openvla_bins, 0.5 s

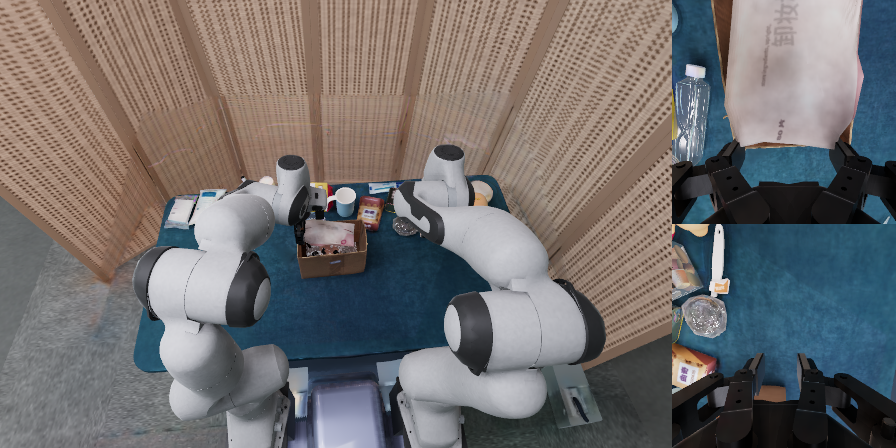R 269 13 1144, 1 56 83, 9 83 -56, 30. L -113 26 1220, 0 56 83, 4 83 -56, 75. Camera 1224, -1 -56 -83

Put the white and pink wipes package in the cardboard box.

128 128 128 128 128 128 89 139 129 127 128 125 123 105
